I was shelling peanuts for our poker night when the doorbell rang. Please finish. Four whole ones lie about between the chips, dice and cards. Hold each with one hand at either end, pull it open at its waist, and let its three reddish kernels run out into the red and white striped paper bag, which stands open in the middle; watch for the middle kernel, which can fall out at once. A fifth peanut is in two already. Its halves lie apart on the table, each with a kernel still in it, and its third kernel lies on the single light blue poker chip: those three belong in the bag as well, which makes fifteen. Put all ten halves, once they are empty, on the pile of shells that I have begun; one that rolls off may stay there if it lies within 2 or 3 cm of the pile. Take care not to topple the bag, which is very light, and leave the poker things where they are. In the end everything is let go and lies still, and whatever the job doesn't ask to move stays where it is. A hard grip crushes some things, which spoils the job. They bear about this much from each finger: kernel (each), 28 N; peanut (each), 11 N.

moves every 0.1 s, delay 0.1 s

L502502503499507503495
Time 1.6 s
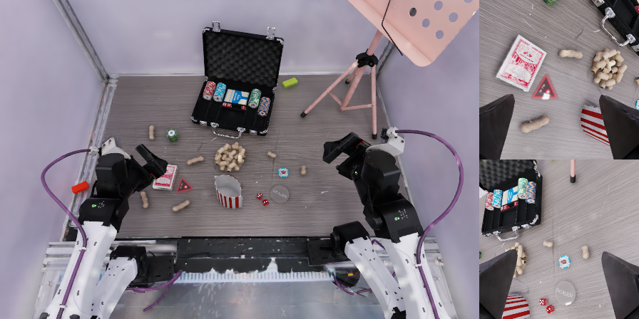C562 R571672354501534594585550481089 L437693349504556582581450530090

L505505506498514505495
L509508512498521508493
L513507517499526509493
L517503522502529510493
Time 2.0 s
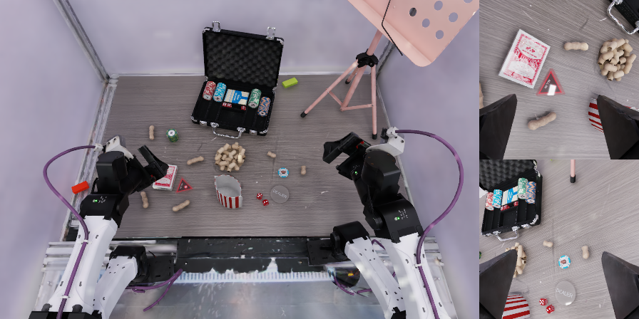C562 R571672354501534594585550481089 L438700350512564576587456524082

L518496527506530510493
L518491530510530509493
L518492532510530509493
L518494531510531509493
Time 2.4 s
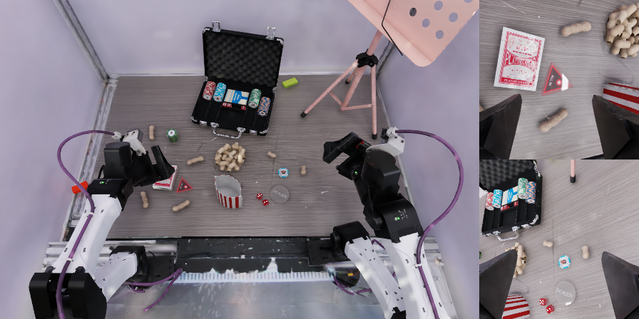C562 R571672354501534594585550481089 L442705354526568569593463502073

L518495532510531509493
L518495531511531509493
L519497530511531508493
L520498529511532508493
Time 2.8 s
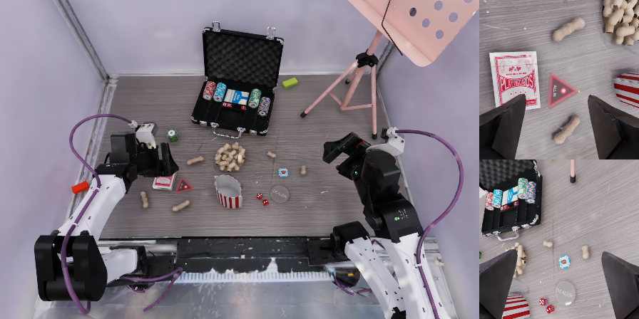C562 R571672354501534594585550481089 L445709360537570561593470478064

L521499529510532508493
L520500529511532508493
L520501528511532507493
L520504525510533507493
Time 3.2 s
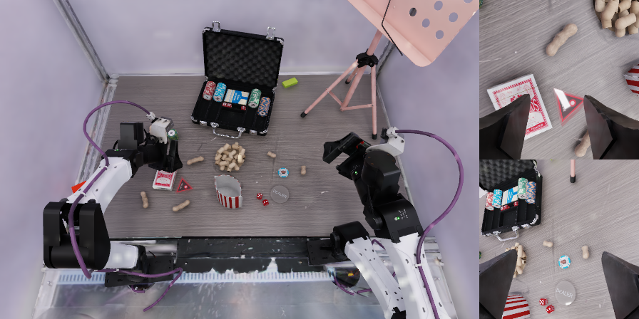C562 R571672354501534594585550481089 L449713367547571552585478453055

L520506523509533506493
L520507520508532506493
L518508515507530505494
L516506510506525504500
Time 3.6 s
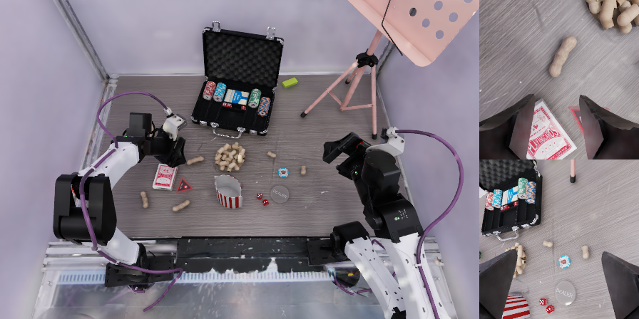C562 R571672354501534594585550481089 L452718373554573542571487431046

L514504507505523503500
L513503506505520502500
L512502506504519501500
L512502505503517500500
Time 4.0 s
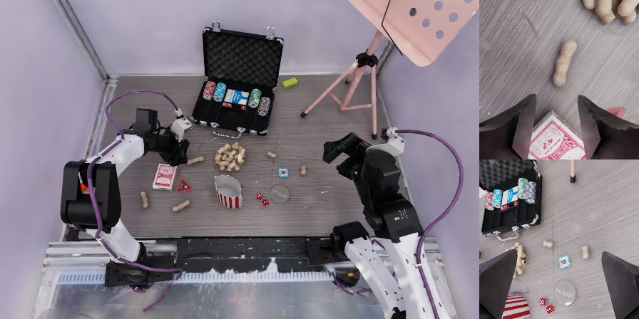C562 R571672354501534594585550481089 L453721375557574535559493419045

L511500503502514500500
L511500501503517500500
L511501500504521501500
L510501500504521501500
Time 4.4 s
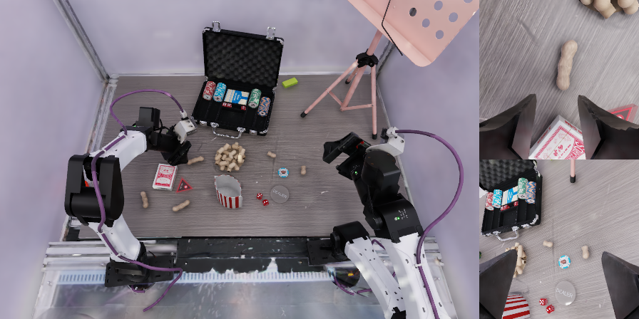C562 R571672354501534594585550481089 L454723376559575530549497413045

L510499499502516500500
L510497498501511498500
L510494498500507497500
L510494499500505496500
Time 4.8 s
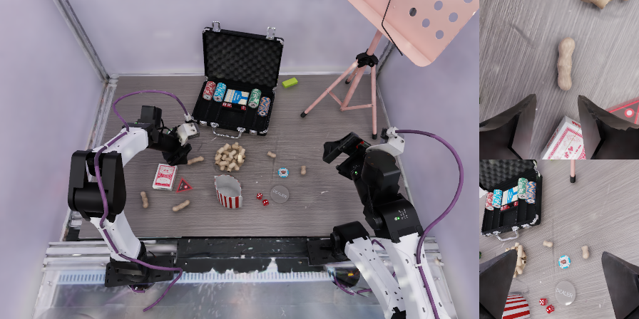C562 R571672354501534594585550481089 L454725376559576525540500408045

L510494500500504496500
L508495500500503497500
L506497499499502498500
L503499499
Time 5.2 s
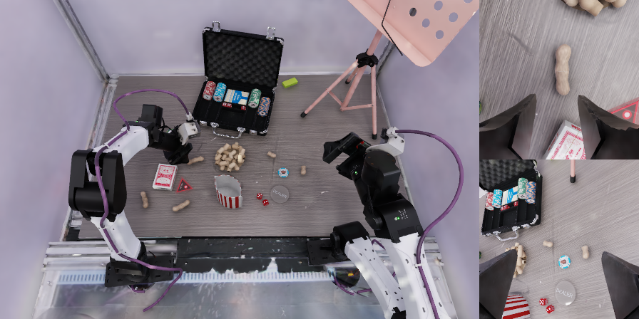C562 R571672354501534594585550481089 L456723376562575524536499407045

hold
hold
hold
hold
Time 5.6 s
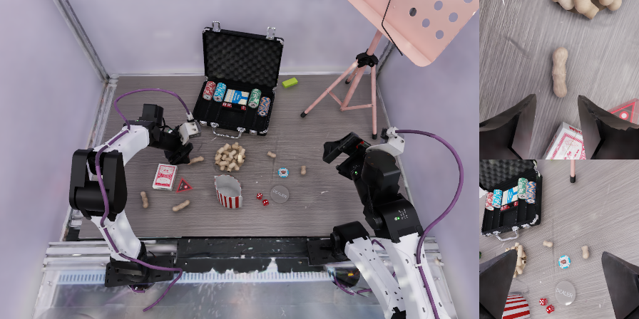C562 R571672354501534594585550481089 L456723376563574522536498407045

hold
L500503500
L502505500
L503508500
L504511499501500500500
L504513499
L502512499
L501514498500499500495
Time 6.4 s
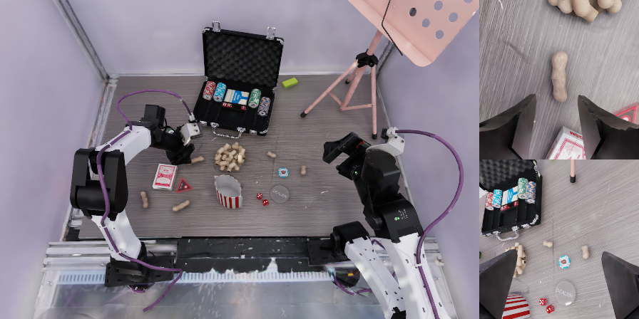C562 R571672354501534594585550481089 L458725376563574522535499406045

L500514498500499500495
L499516497499499500493
L499517497499499500493
L499517497499499500493
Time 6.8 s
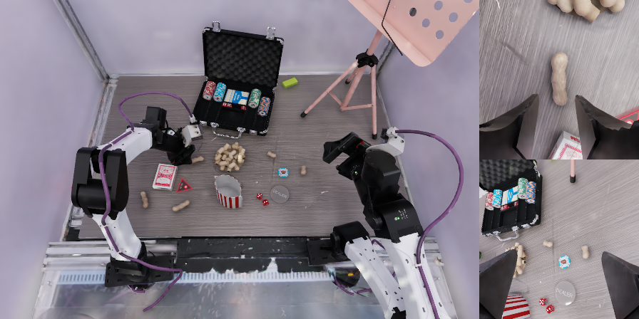C562 R571672354501534594585550481089 L458727376563574522534499406037

L499517497500499500493
L499516497500499500493
L499514498500499500493
L499511498500499500495
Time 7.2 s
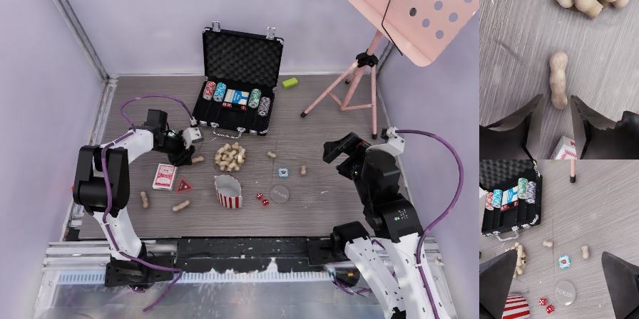C562 R571672354501534594585550481089 L458730376563574522534499406028

L499508498
L499507497
L499507496
L499507496
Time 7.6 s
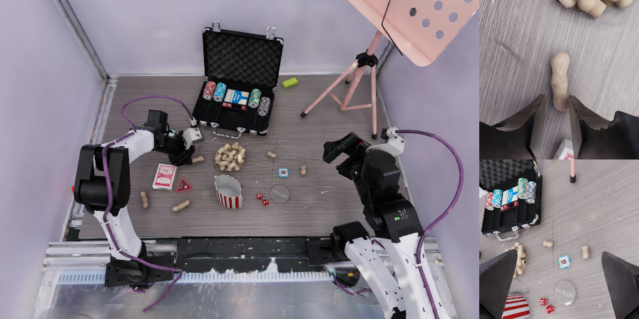C562 R571672354501534594585550481089 L458731376563574523534499406026

L499506497
L499503499
hold
hold
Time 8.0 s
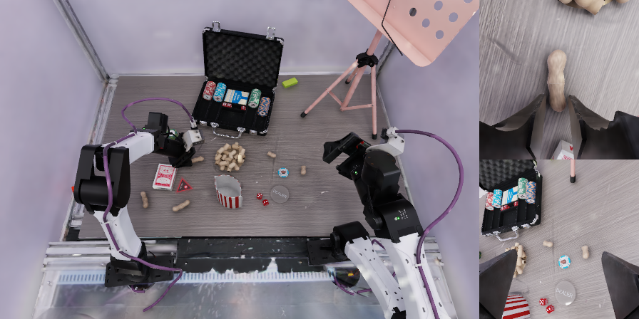C562 R571672354501534594585550481089 L458732376563574523535499406026

hold
hold
R494502499502492498495 L499500499499499501495
R488503498503485495495 L499500499500500501495
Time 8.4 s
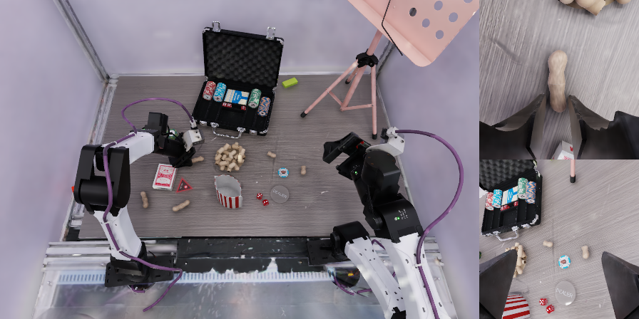C562 R571672354501534594585550481089 L458732376563574523535499406025

R477506497505478493493 L499500500500500501493
R466503496508472492493 L499500500500500501493
R457501496511468493493 L499500500500500501493
R455500496512468493493
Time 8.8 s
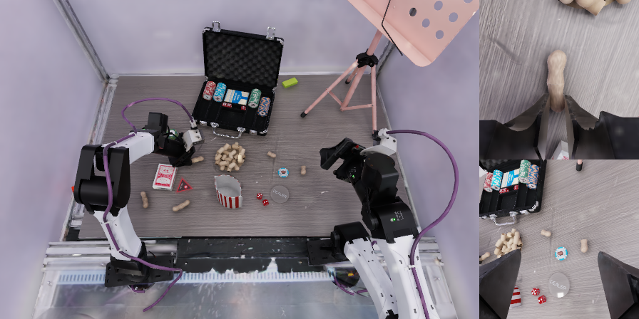C562 R565677353485536592589545497079 L458732375563574523535498406017

R455498496513469494493
R455496495514470494493
R455495495516470495493
R456495495516471496493
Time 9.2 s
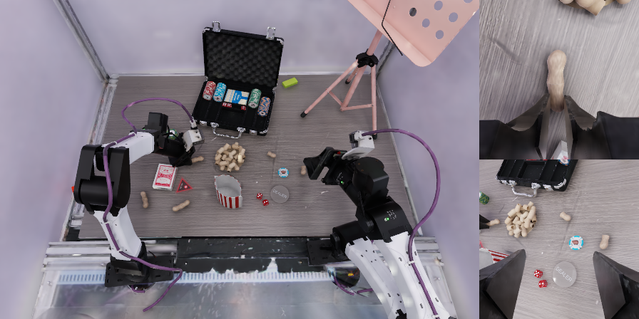C562 R553682352462533586589539525070 L458732375563574523535498406017

R457495495517471497493 L500489499
R457494495517472498493 L502479498
R458494496517473498493 L506466494501502497500
R459495496516474499493 L511452491503505492500
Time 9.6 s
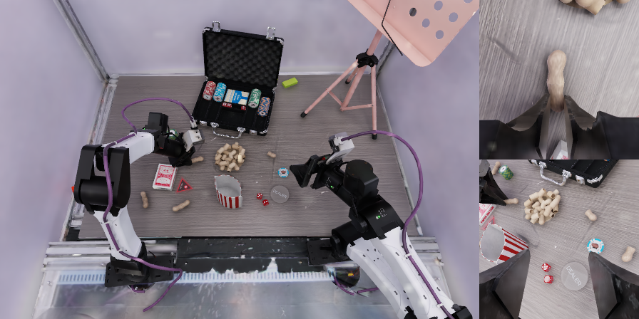C562 R541685350442528577581533549060 L458732374563575521535496406016

R466492496514478500493 L513447493506505490500
R468491496514479501493 L519442491507507486500
R468490495515479501493 L523443487507509485500
R468491494515479501493 L525446484506509484500
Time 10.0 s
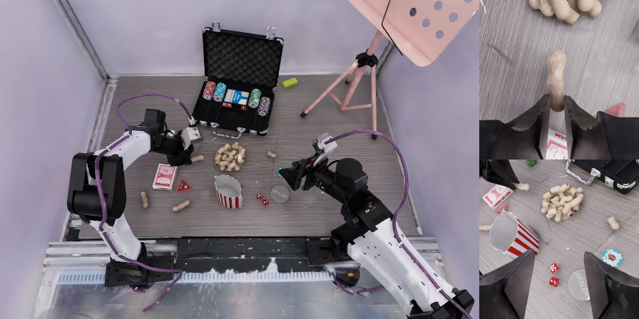C562 R533687350430524567571528565051 L460721371568570521532497405016

R467493493514478502493 L529447480506510483500
R467492493515478503493 L532448476506510483500
R469491493514479503493 L531453474505510483500
R468491492515479503495 L532457469503510483500
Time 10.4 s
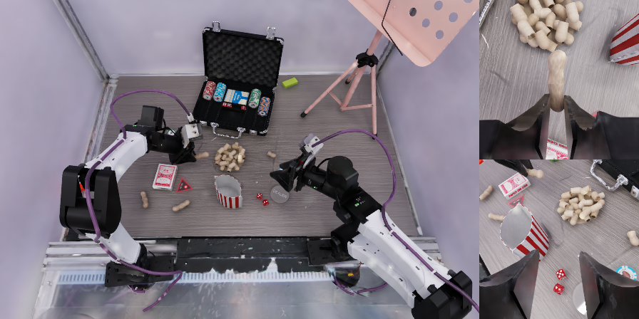C562 R525690349419522555559524577042 L467709366577561520525500403016

R468490491515478504500 L533460466502510483500
R469490491515479505500 L532463467501509483500
R469491491515479505500 L534464466501509483500
R468490490516478506500 L534464468502509482500
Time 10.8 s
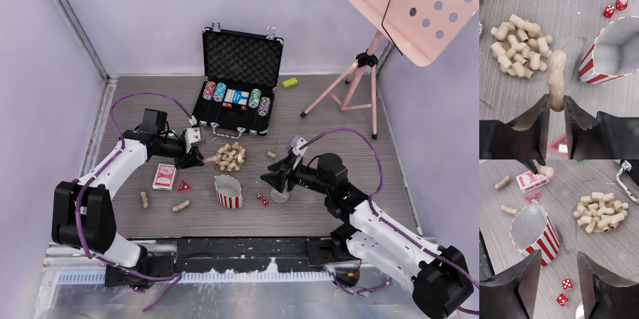C562 R517693348411520542545520587039 L475701357584552514517498402016

R470489490516479506500 L533466470502508482500
R472488490516480507500 L531475472503508482500
R476486490515481508500 L527482477503507483500
R479486490514482507500 L523488481503507485500
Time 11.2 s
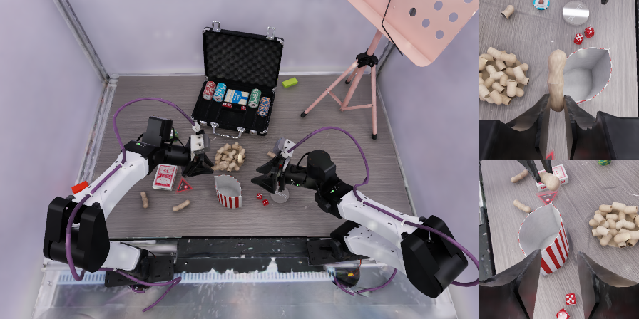C562 R509695346405516528531515594039 L483697348590542508511496401016

R482486490513484507500 L520488487503506486500
R485485491512487506500 L517485491505506488500
R486483492512487506500 L513486494505506487500
R488484493511487506500 L510488496505506488500
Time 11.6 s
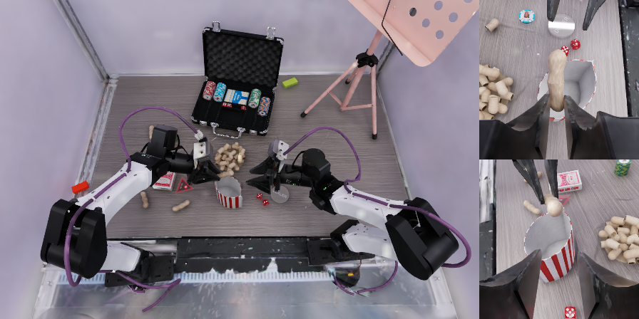C562 R506696345403513519521512597039 L487699345593535505508494400016

R488484494511487506500 L507492496505506488500
R489483495511487506500 L506494497504506488500
R489481497512488507500 L505496498504507488500
R490479498512489507500 L504497499503506489500
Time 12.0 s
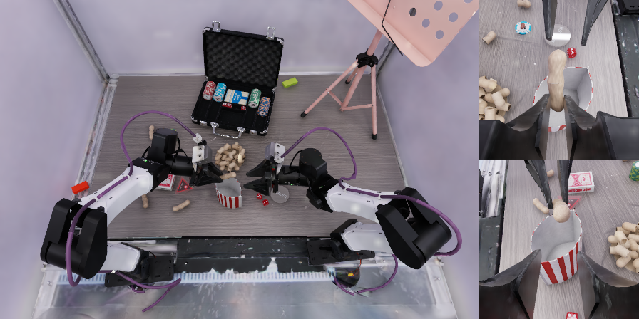C562 R503698343401511510511510599039 L489700343596528502504496400016

R492480499510491506500 L503496499502505491500
R494480500509494506500 L502493500502504493500
R495480501509496505500 L502491500503503495500
R496482502508497505500 L501492500502503496500
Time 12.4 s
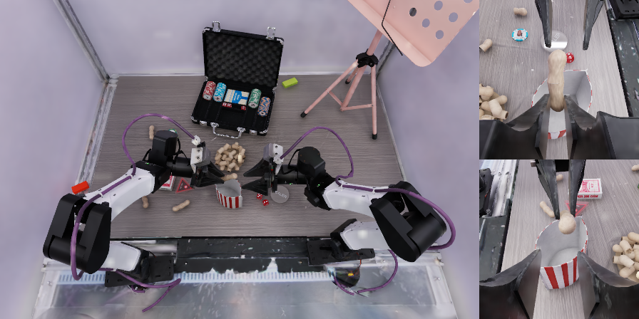C562 R502697342401509505505507600039 L489700343597524500501496400016

R496484502507497504500 L500493500501502496500
R497485502506498504500 L500493500501502496500
R498490501504499502500 L500494500501502497500
R500496500 L500496500
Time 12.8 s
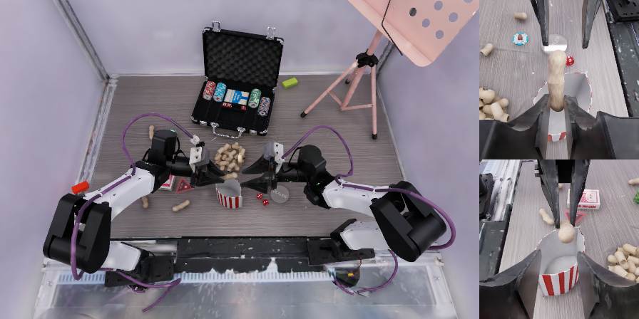C562 R501693343400505503503502600039 L489699344598522499500497400016

hold
hold
hold
hold
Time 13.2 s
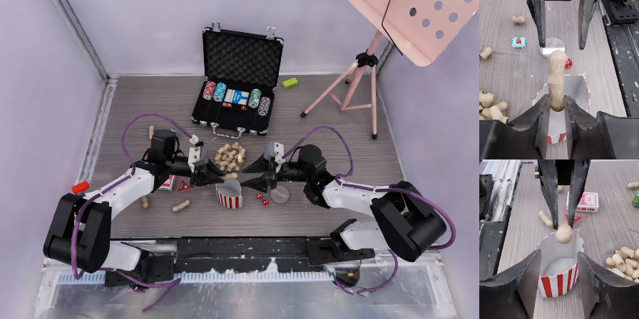C562 R501692343400505503503501600039 L489699343598521498499497400016

hold
hold
R500503500
R500503501
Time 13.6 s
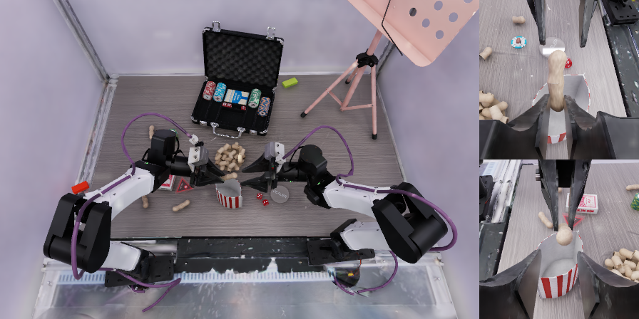C562 R501692342400505503503500600039 L489699343598521498499497400016

R500502501
hold
hold
hold
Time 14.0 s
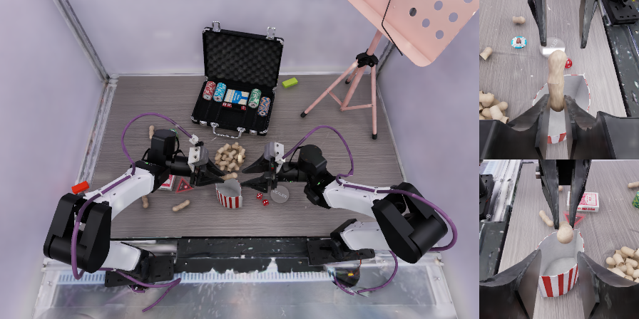C562 R501692342400505503503501600039 L489698343598521498499497400016

hold
hold
hold
hold
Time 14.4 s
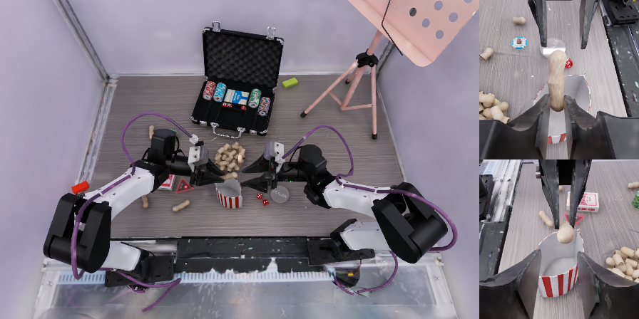C562 R501692342400505503503501600039 L489698343598521498499497400016

R497501502
R495500504
R493500505
R492501506
R491501504500500500495
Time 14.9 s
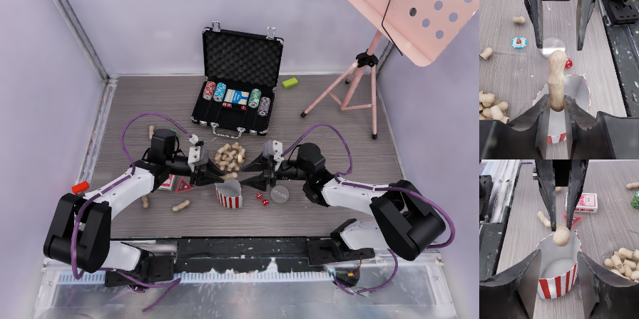C562 R500692344400506503503502600039 L489698343598521498499497400016

R490501501500500501495
R488499499501499501493
R487498498501499501494
R487496499502499502495
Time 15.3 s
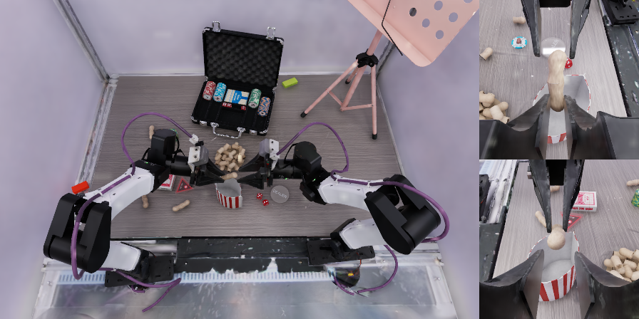C562 R498693345400507503503503600031 L489698343598521498499497400016

R487496499
R487498498
R489497498
R492496498
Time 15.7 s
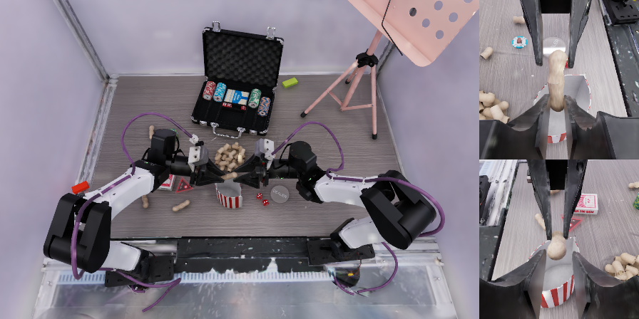C562 R495694345400507502503502600029 L489698343598521498499497400016

R495496499
R496496499
R496497498
R496497498
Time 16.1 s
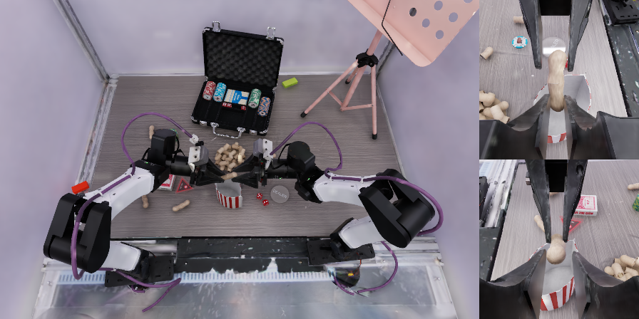C562 R495693345400506503503502600029 L489698343598521498499497400016

R496497498
R498497498
R499498499
hold
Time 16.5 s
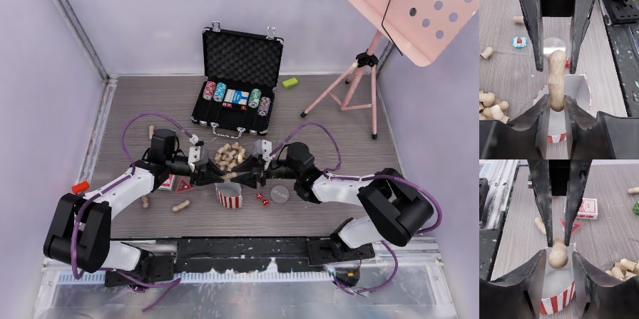C562 R494693345400505502502500600029 L489698343598521498499497400016

hold
hold
hold
R500500500499500499495
R500500500499500499495
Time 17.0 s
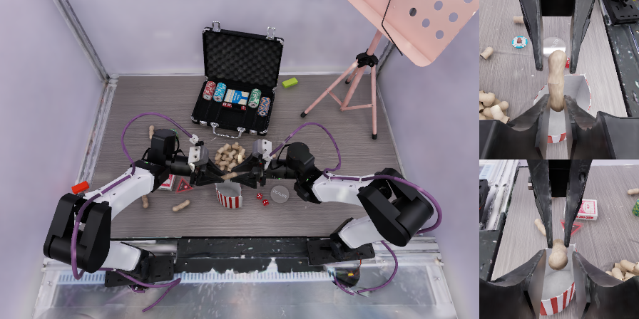C562 R494692345400505503503501600028 L489698343598521498499497400016

R500500500499500499493
R501501499499500499493
R501502499499500499493
R501502499499500499494
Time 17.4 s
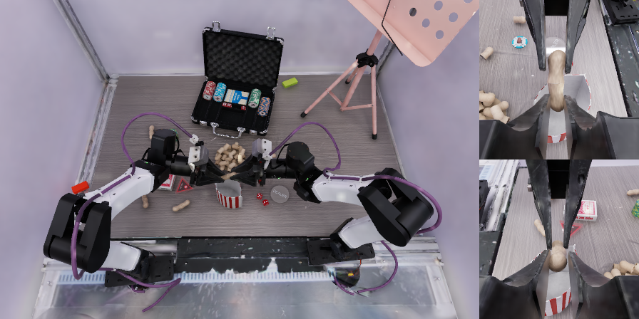C562 R493692345400505502502501600019 L489699344598521499499497400016

hold
hold
hold
hold
